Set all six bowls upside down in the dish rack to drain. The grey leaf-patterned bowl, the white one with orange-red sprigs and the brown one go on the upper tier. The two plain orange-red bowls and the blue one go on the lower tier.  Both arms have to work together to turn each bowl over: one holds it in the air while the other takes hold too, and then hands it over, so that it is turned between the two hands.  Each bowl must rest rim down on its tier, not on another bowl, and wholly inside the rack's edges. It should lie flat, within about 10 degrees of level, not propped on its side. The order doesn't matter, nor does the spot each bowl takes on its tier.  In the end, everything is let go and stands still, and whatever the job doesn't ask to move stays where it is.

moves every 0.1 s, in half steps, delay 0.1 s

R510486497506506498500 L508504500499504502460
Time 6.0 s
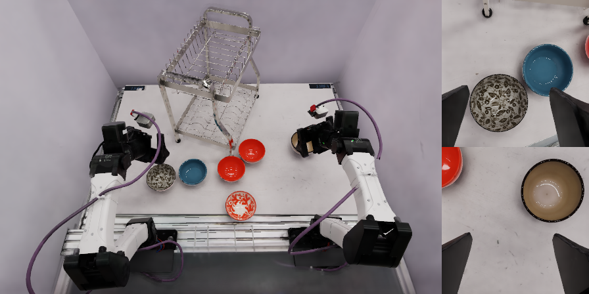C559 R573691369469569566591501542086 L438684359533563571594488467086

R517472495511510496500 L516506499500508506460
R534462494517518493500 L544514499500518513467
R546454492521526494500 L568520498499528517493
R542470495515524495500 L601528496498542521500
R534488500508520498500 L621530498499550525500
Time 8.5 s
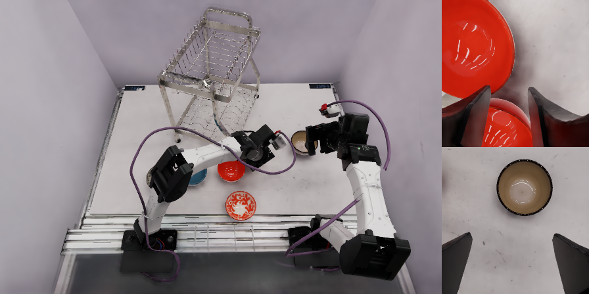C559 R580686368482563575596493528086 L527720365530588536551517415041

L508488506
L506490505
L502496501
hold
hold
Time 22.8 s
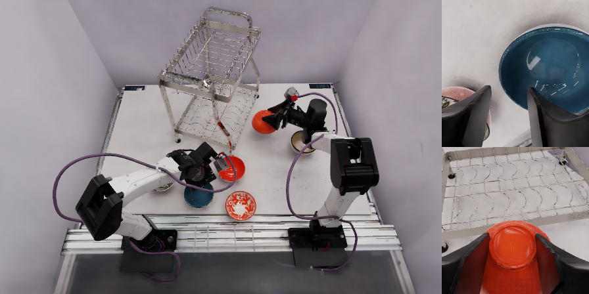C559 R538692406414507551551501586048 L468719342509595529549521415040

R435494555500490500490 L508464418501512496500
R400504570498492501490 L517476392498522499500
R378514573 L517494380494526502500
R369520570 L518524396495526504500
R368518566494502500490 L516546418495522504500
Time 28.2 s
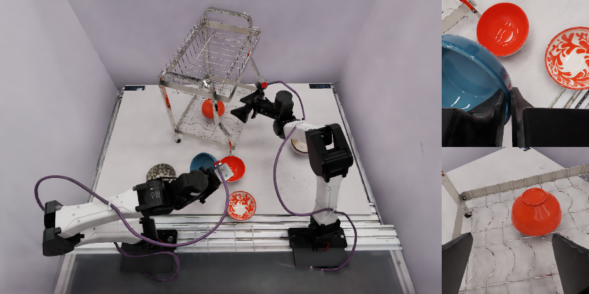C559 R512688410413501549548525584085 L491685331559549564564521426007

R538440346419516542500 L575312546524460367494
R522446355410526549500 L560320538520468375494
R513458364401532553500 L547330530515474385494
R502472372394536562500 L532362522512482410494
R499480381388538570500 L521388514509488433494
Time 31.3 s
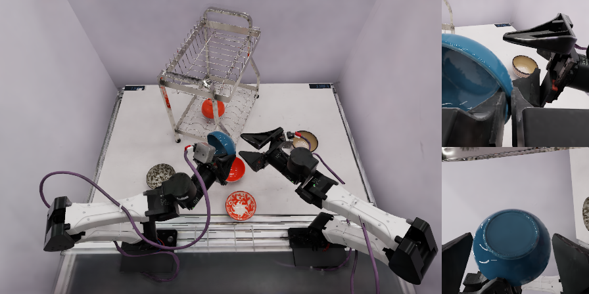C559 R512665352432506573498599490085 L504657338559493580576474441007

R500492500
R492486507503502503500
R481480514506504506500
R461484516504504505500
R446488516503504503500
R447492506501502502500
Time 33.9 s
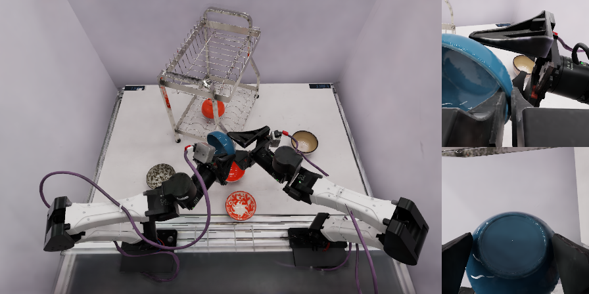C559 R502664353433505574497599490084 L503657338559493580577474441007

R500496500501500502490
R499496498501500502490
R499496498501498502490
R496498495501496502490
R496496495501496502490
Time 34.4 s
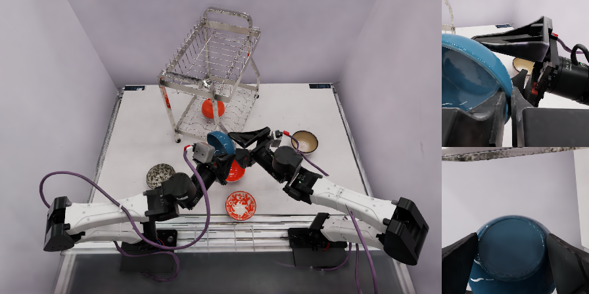C559 R502664354435505576497599490073 L503656338559492580576473441007

R496496495501496502495
R496498495501496502495
R496498495501496502495
R496498495501496502505
R496498495
R496498495
R496498495 L500504500
R496498495
R496498495500496500490 L500504500501500502534
R496498495 L499504498501500502534
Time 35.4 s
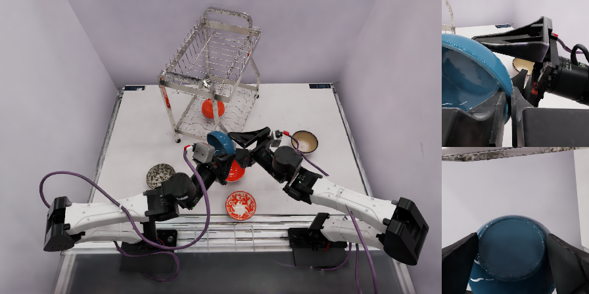C559 R502664354434505575497599490070 L504656338559492580576473441011

R499496496502498501460 L493500498500500500529
R509496510502506501460 L485496500499496498500
R522494518502506501460 L465492490499492496500
R532496522502504501490 L448494480499488496500
R555504544509504495490 L439520458501492510500
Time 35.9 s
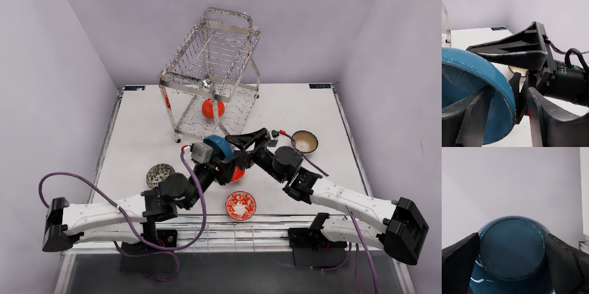C559 R500663351428504569496599491070 L502652335561488578573470438040

R578508564517508488490 L435556447503492529500
R607518589539520471490 L453616456510500568500
R622524598557526455490 L470652470519504601500
R615542607570530435490 L481678500527512630500
R602554613575530418490 L484692515531520647500
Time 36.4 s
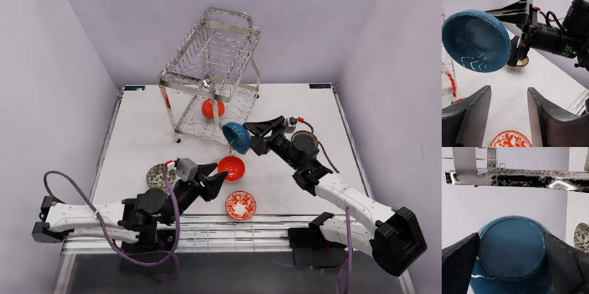C559 R520664369437498578510599511070 L495658325568496574573490432040

R578574618573528404490 L488688529524532652500
R566584618571524397490 L487676540515538650500
R558580620571522392490 L489658539501546638500
R557564623575518391490 L487650533489552627500
R553548626576514393490 L484640530476556614500
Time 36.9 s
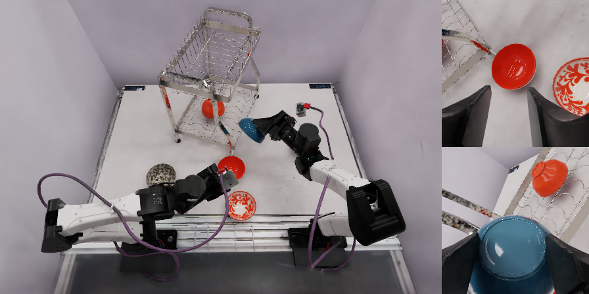C559 R531684390444504582562568539070 L497686333563549561541545421040

R553542626575512395490 L483632526469558604500
R547538611562510410490 L482622524461558591500
R542536596553510421490 L482612522458558580500
R536522570539510442490 L483598520457550565500
R533508553529510458490 L480586517460542554500
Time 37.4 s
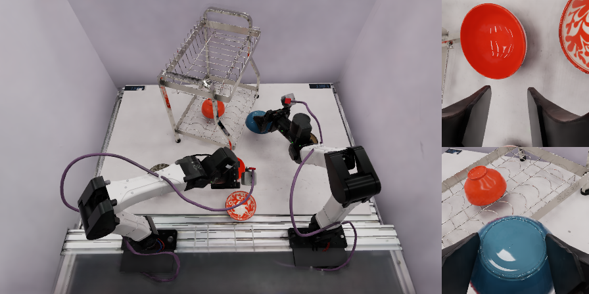C559 R535695408445506583583515554070 L499708343540587529493534406040

R530496537520510475490 L479562506470530539500
R527488527514510485490 L478544503477522528500
R525490521510512491490 L473526494486514521500
R524492518506512492490 L472516492490508516500
R524494518505512494490 L470512490494504514500
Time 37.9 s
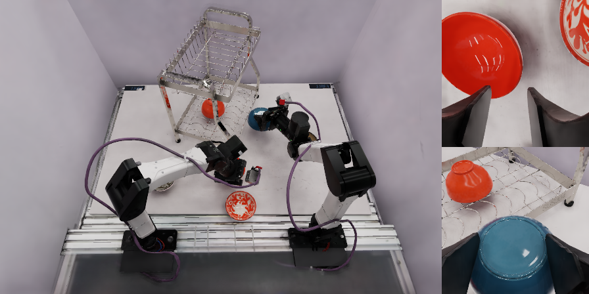C559 R536695410445505583583504555070 L500715346532594513478521405040

R524496516503512495490 L470512490494504514500
R521500512499510498490 L470512492496502514500
R515504508498508499490 L470512492496502514500
R507506504 L475512493495500512500
R502506499 L480510496497500509500
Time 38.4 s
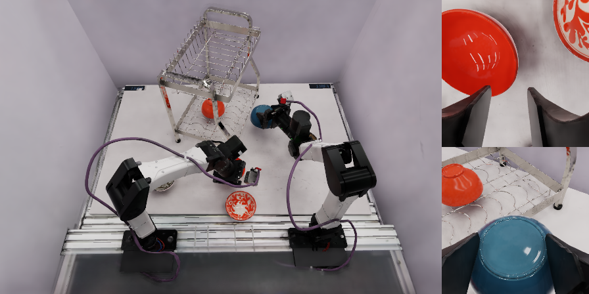C559 R538693412448504586586501552070 L498716345529595511476519405040

R499506498 L487508498498500507500
R498506499 L492504500
R497504497 L496502501
hold
hold
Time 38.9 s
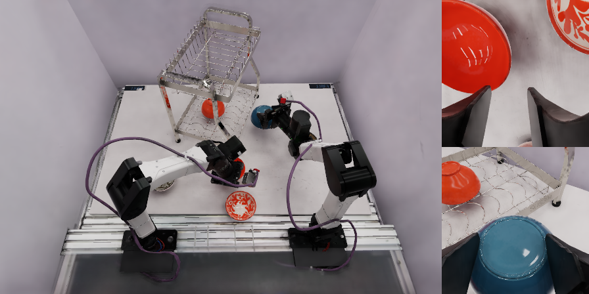C559 R539695412449505586586501551070 L497716344527596509475516405040

hold
hold
R495498510501504502490 L516510505503498497500
R490496522501508502490 L530518510505496494500
R468494552499512502490 L536540510505498494500
R443494572498512501490 L540556507
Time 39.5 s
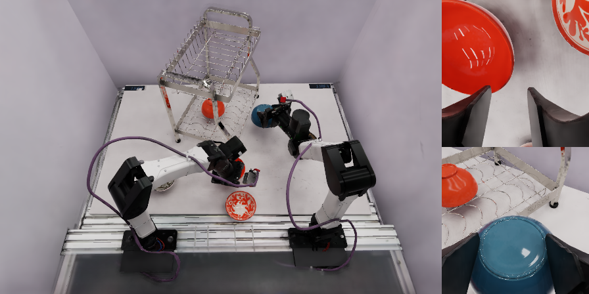C559 R538693415452504588588501548070 L498719346526596511475517405040

R425502596496508501490 L532554501501498496500
R424510607494506502490 L521550494499498498500
R433520617492506500490 L515530493
R440526619491506499490 L511516495
R445522607492504500490 L508508493
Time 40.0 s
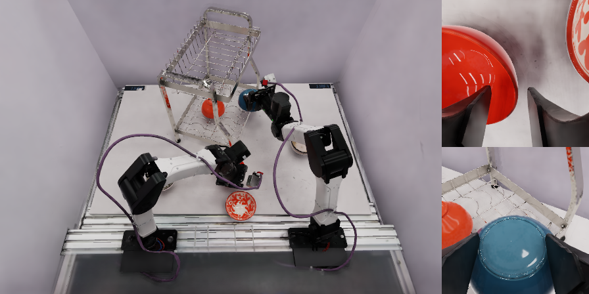C559 R524692438454503589589500546070 L501726347526596511475518405040

R445516592494502500490 L506508492
R454520569496500501490 L505508490
R460522554499500502490 L503510491
R471542530 L504508493
R480558517 L503504495
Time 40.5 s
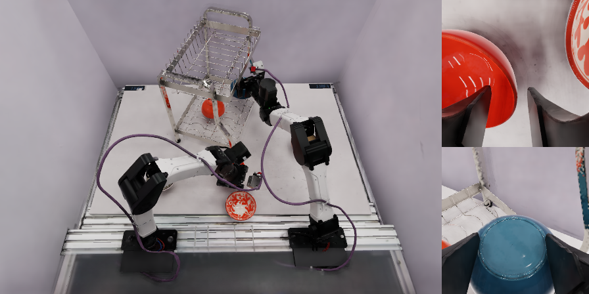C559 R516694454455502589589500545070 L501727346526596511476518405040

R485562505
R487552500
R487530498503498503490
R489514497506498505490
R488504495506498505490
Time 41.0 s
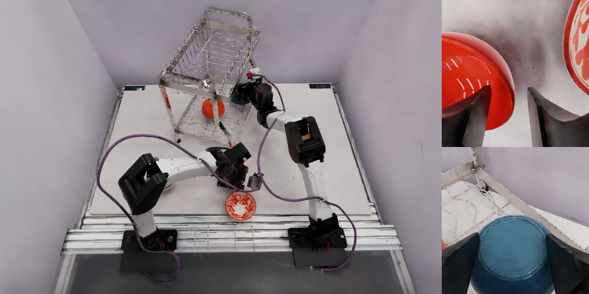C559 R516705455455507589589501545070 L502727346527596511477518404040

R488502495506498505490
R488506493
R488506493
R488506493
R489508493
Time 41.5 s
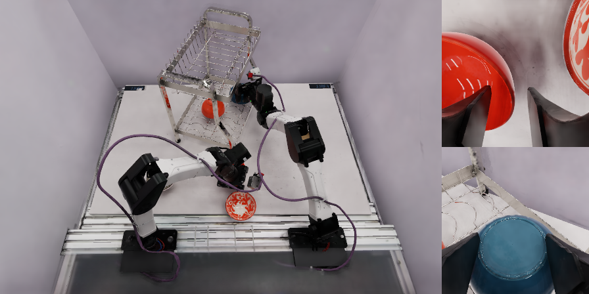C559 R516704456455505589589501545070 L502727346527596511477518404040

R489508493
R494510494
R497510497
R501506498
hold
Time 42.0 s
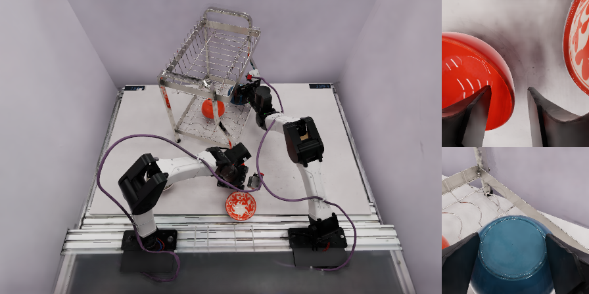C559 R514705455454503589589501546070 L502727346527596511477518404040

hold
R502496501
R502496501
R502496501
R502496501
R502496501
R502496501
R502496501
R502486501500500500516 L500498500498500501460
R502478499502500499516 L500498500498500501460
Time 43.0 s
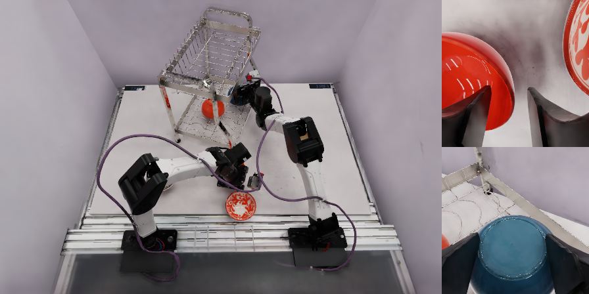C559 R514706454454504589589501546070 L502727346527596511477518404025

R503464497502500499515 L500498500500500500475
R504452493 L498500501498500501495
R508424485502500499500 L498496501498500501495
R512396478504500501500 L498492499498500501495
R524398455504500501500 L494474495
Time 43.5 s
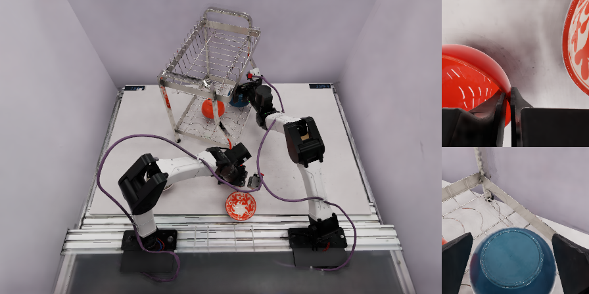C559 R514697454454498589589501546084 L502727346527596511476518405006

R534418435502500501500 L491458492497500503495
R549454399495500504500 L496430495499500498495
R556470376490500509500 L508404500504500493495
R562476353481500520500 L518388499509498481495
R559464344480502529500 L521386494509496476495
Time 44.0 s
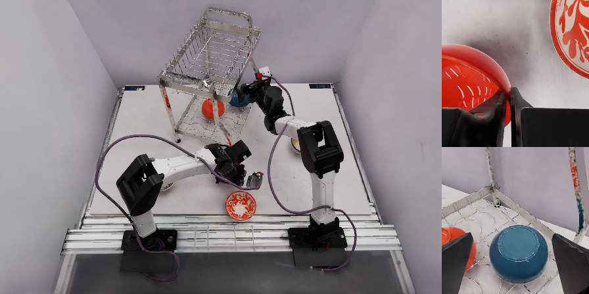C559 R522686434455497589589505545084 L500719345525596510476517404006

R546456337473500542500 L522380485515490466495
R535460334467500550500 L528370481520484456495
R523468336460498560500 L531356484529472439495
R514482335453498565500 L530350489538460426495
R497496334445492571500 L527362498539450415495
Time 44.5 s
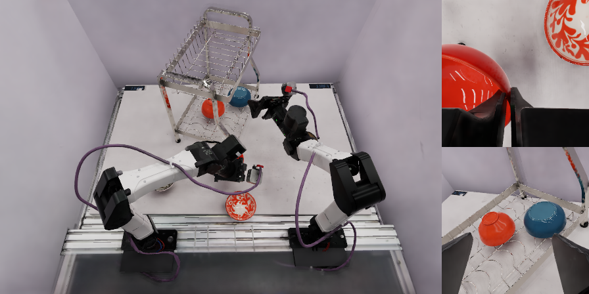C559 R531670402456491589582537545085 L502697339547585523489532406006

R489506336438486578500 L528368510536442407495
R475512344430478586500 L530370522531436398495
R465518352421472591500 L530364529527434389495
R447526368412462594500 L526354530521434376495
R438532381405456592500 L520344530516436368495
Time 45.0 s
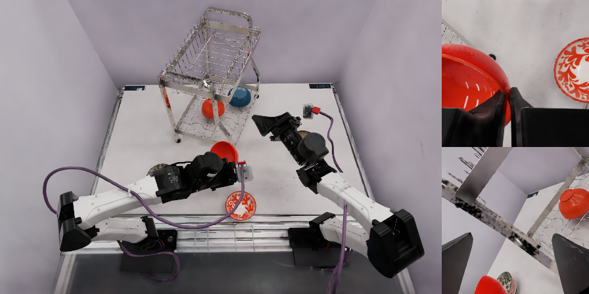C559 R527659372448484584545579542085 L503683336567555550530542414006

R437544411406458575500 L513342527506440362495
R439554431411460559500 L507344523500446358495
R454560460428470537500 L505364517496456371495
R465562475443480520500 L502384512492464387495
R480560489460488506500 L499404509494474412495
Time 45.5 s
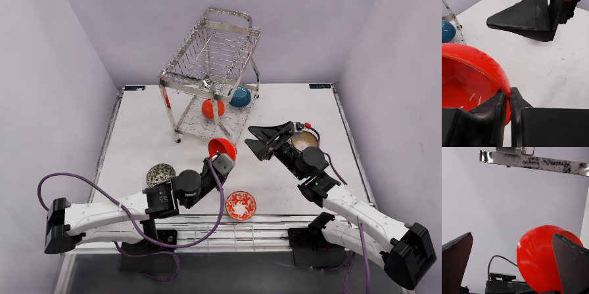C559 R516656355434487574492599510085 L505667337569506572572507431006

R484558495470492497500 L495420510496482432495
R490558501476496491500 L495440510500488452495
R490558501479496488500 L496452507500492466495
R490558501481496487500 L497460505502494474495
R490558501483496486500 L497466505502494479495
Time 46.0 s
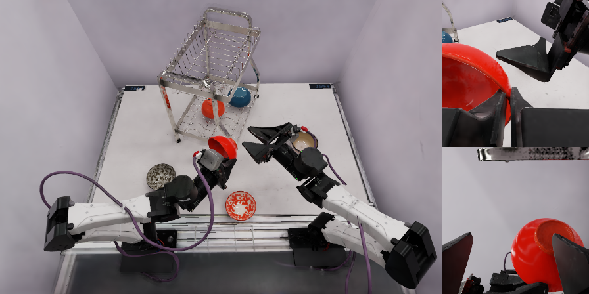C559 R515656354433489573487599504085 L505661337564494577576489436006

R490554501485496486500 L499468504502496480495
R492546500488496489500 L499474502502496485495
R493530498491498492500 L501480502503498489495
R495514497496498495500 L500486500502500493495
L500492500
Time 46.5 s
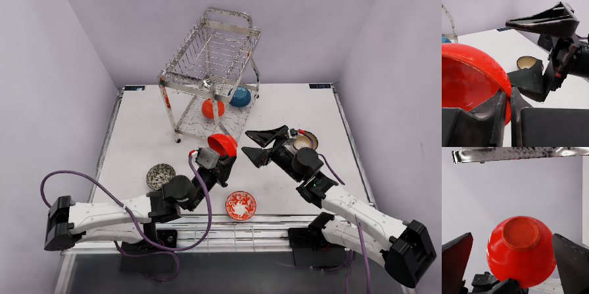C559 R514664354431498573493600496085 L504658338561488578576484437006

R501494502
R502490501
R502490501
R502490501
R502490501
R502490501
R502490501
R502490501
R501490502
R500490500
R500490500
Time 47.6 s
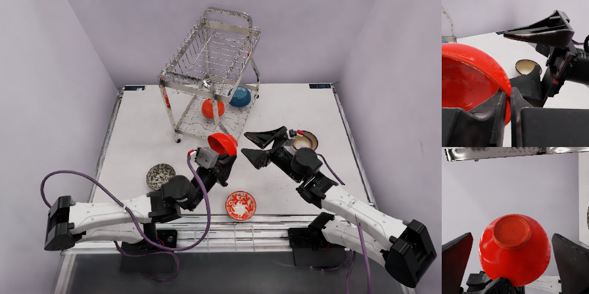C559 R514664353431499572494600496085 L505657338562487578576483437006

R500490500
R500492500
R500494500
R500496500
R500496500
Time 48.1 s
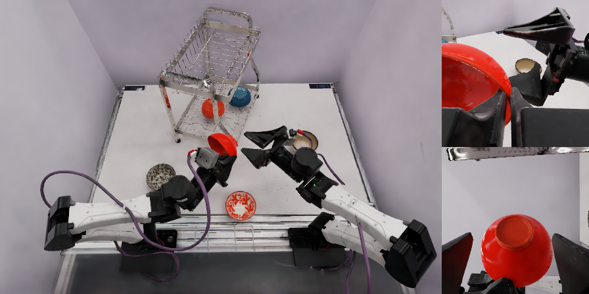C559 R514664354431499572494600496085 L504657338562488578576484437006

R492492500504496501485
R484488501506494500485
R468490510510488497489
R455494518511486495500
R451500517508488493500
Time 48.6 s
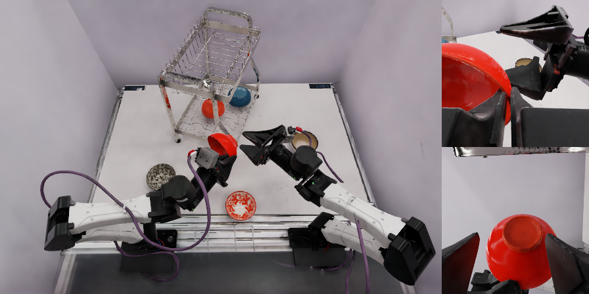C559 R511661355428495570494600501070 L504657338562488578576484437006

R453506510504492493500
R465502496503494495500
R469492482504494499500
R482496489
R490506495
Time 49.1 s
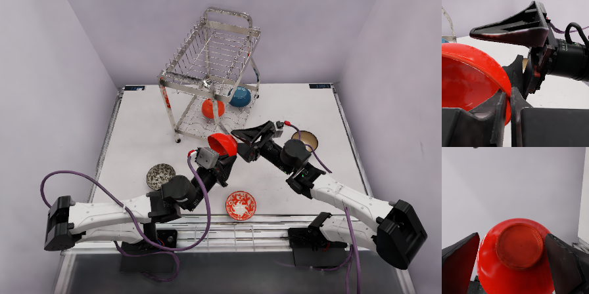C559 R504661355425497566497600502070 L504657338562488578576484437006

R494508500
R496508499
R496508499
R496506499
R496508499
R496506501
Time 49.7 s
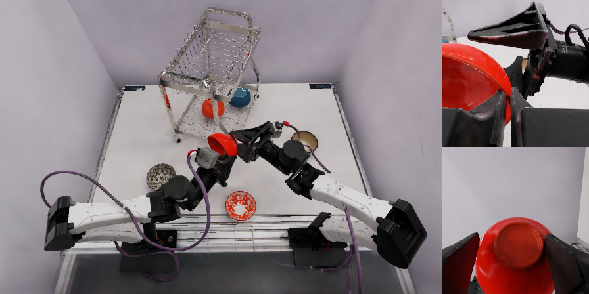C559 R503662355425497566498600502070 L504657338562488578576484437006

R498504501
hold
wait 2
R502500501499500502495
R502500501499500502495
R502500501499500502490
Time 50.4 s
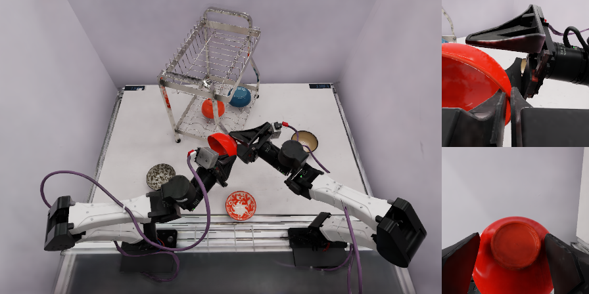C559 R503662355425498566498600501066 L504657338562487578576484437006

R502498501499500502490
R502498501499500502490
R502498499499500502490 L502506499
R501498498501498502490 L502506499
R499500496501498502490 L502506499
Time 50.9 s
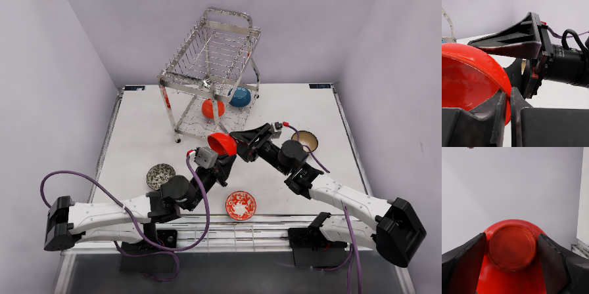C559 R503662356426498567498600501052 L504656338561487578576483437006

R498500494500496500490 L501506502
R496500493500496500490 L502506499
R496498493500496500495 L502506499
R496498493500496500495 L502506499
R496498493500496500495 L501506502
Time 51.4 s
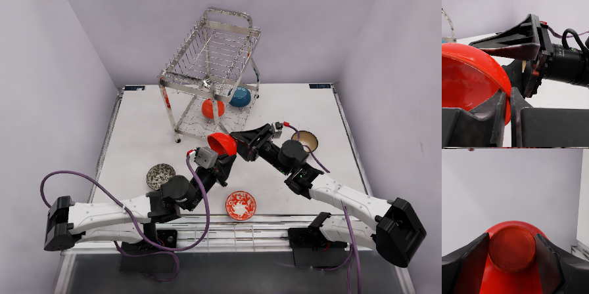C559 R504662356426498568498600501049 L504657338561487578576483437006

R496498493500496500505 L500506500
R496500493 L502504499
R498500494500496500490 L501504498498500501535
R498498494 L500506500498500501535
R498500494 L495498497499498498529
R503498503 L487484498500498494500
R515498516501502502490 L464478486501494491500
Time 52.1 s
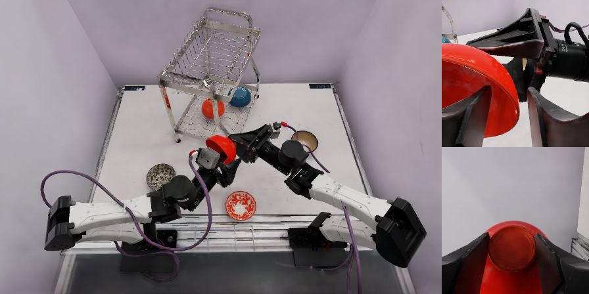C559 R502662354423498563498600501049 L505658338562489578576485437040

R527498525501500502490 L444476475501490489500
R552510540515490487490 L430486457499492490500
R573524553527484473490 L424498450496494493500
R591542566552476451490 L419504475490492495500
R599554570572466434490 L416502501484488495500
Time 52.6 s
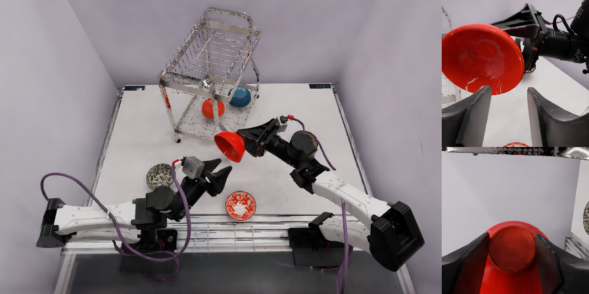C559 R513665362420499560505600508048 L495656328564486575573479434040

R591556572593458428490 L415486551474476491500
R585558572607452425490 L417474584467470487500
R562570571614450429490 L415448606462464478500
R548574573622448435490 L419432602463468468500
R531578580625452445490 L428432598462474464500
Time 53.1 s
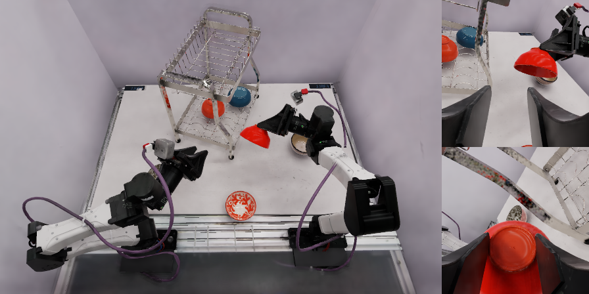C559 R529675380409506541533571562048 L475648345542494591583463459040

R523578589628454454490 L436438599462476464500
R514570586615462465490 L442440591465480463500
R511560582601470475490 L449438580472484463500
R509540562574480483490 L465448555482490470500
R510528547553488490490 L473450535492494475500
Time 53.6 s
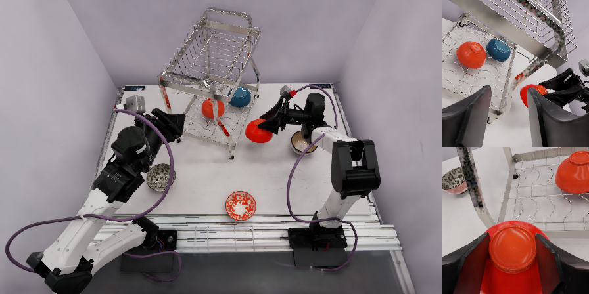C559 R530688394402506519520514597048 L460639365521509597581442488040

R511514530531496492490 L489458512499498484500
R513508521517500495490 L496462499505500488500
R514506517508502498490 L494458495509500489500
R513508515 L493460496510498491500
R513512515498506499490 L491460499510498493500
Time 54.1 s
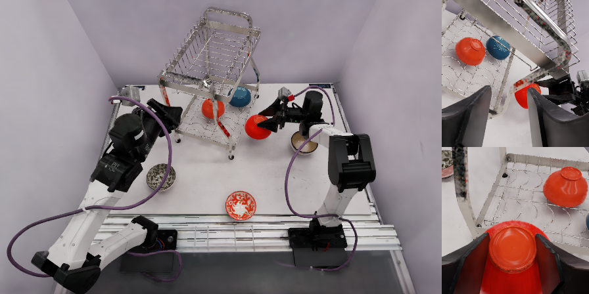C559 R529688396401505516516498599048 L460639367523513597578438490040

R514512517497506497490 L491460499510496493500
R513512515495506497490 L491462499511496495500
R510510512495506497490 L494472500509498495500
R504510505496504499490 L496482501505498496500
R501508502 L499488502
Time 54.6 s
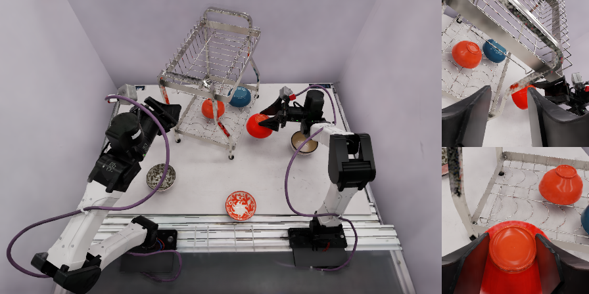C559 R531689397402506517517498599048 L459636367522510597577437489040

R501506502 L501490502
L500492500
L500496500
hold
hold
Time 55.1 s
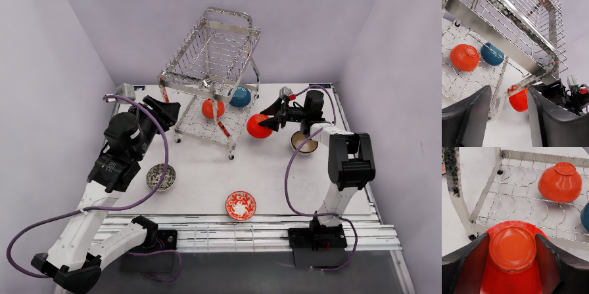C559 R531690398402506518518499598048 L459635367522508597576436488040

hold
hold
hold
hold
hold
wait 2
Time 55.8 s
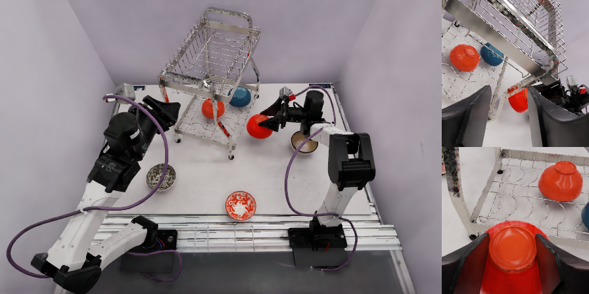C559 R531690398402506518518500598048 L459634367522508597576436488040

hold
hold
R487502504498502499490
R476504510497504497490
R437504519496506495490
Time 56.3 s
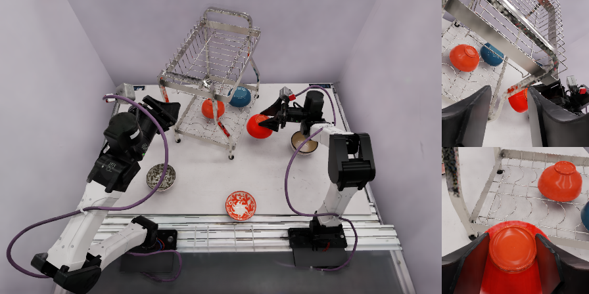C559 R531690398402507520520499598048 L459634367522508597576436488040

R401500524496504493490
R361500530496502495490
R343498534
R360500535499504496490
R381498535501504498490
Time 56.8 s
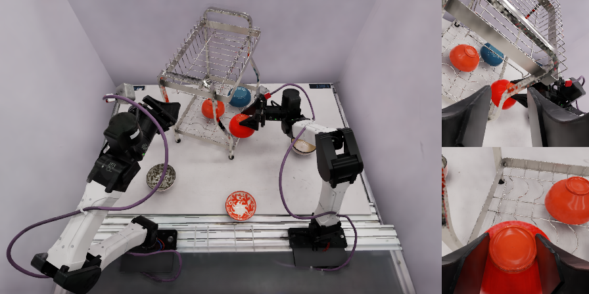C559 R506693400402510516516501599048 L459634367522508597576436488040

R414502533504506501490
R436512530507506502490
R460536521505504503490
R474548516505502503490
R485536513507502502490
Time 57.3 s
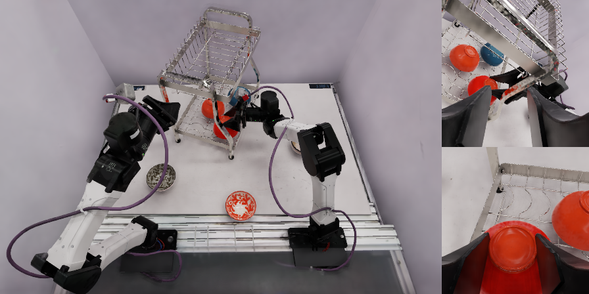C559 R494701404402512517518502598048 L459634367522508597576436488040

R490526509507502502490
R492508502507500502490
R492500502507500502490
R492496500
R492496500
